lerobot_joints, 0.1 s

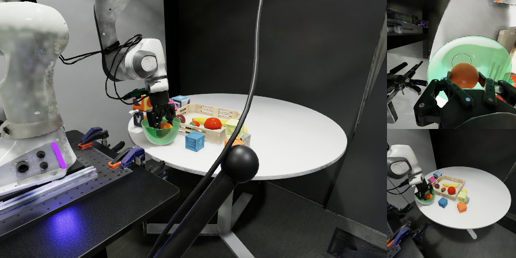R joints 25 24 -19 -149 -3 172 91, 425 3 45, 3 -15 -99, 98 17 0, 67. Camera -168 -680 437, 69 62 -39, 67 -74 0
{"j1.pos": 24.9, "j2.pos": 24.1, "j3.pos": -18.8, "j4.pos": -149.4, "j5.pos": -2.6, "j6.pos": 172.1, "j7.pos": 91.1, "grip.pos": 80}

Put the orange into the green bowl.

{"j1.pos": 24.8, "j2.pos": 24.5, "j3.pos": -18.7, "j4.pos": -149.1, "j5.pos": -2.5, "j6.pos": 172.3, "j7.pos": 91.1, "grip.pos": 32}
